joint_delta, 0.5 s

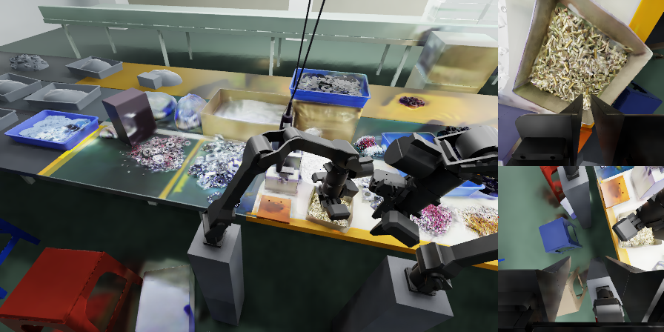R joints 87 61 77 -85 -5 15, -7 -110 248, -7 37 -93, 95 -25 -17, 53. L joints -63 118 91 -64 0 6, 173 -33 48, -2 3 -100, -94 -35 1, 10. Camera -371 100 715, 71 17 -68, 23 -97 0

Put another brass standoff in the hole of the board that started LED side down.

R500500500500500500499 L498509489521499563501
